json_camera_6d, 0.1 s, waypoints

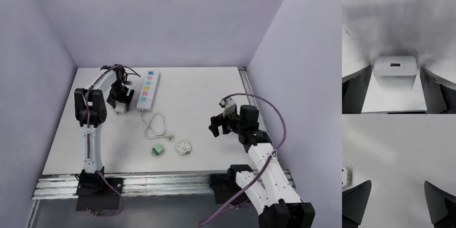R 223 42 819, -43 -30 85, 85 -44 28, 87. L -289 -41 997, -1 52 86, 98 16 -9, 81. Camera 857, 2 -51 -86
{"right": {"position": [0.223, 0.042, 0.819], "rotation": [-0.294, -0.844, -0.449, 0.851, -0.445, 0.278], "gripper": 0.087}, "left": {"position": [-0.289, -0.041, 0.997], "rotation": [0.179, -0.841, 0.511, 0.984, 0.157, -0.086], "gripper": 0.081}}

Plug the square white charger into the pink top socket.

{"right": {"position": [0.223, 0.042, 0.819], "rotation": [-0.296, -0.845, -0.446, 0.847, -0.448, 0.287], "gripper": 0.087}, "left": {"position": [-0.289, -0.039, 0.993], "rotation": [0.169, -0.836, 0.523, 0.985, 0.152, -0.075], "gripper": 0.081}}
